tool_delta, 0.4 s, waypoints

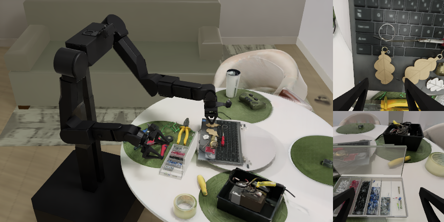R -14 1123 1328, 89 34 -30, -32 1 -95, 99. L 237 1151 1605, 12 99 -1, -7 0 -100, 55. Camera 1244, 0 56 83, 100 0 0

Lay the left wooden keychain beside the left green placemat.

L501496502502500501501
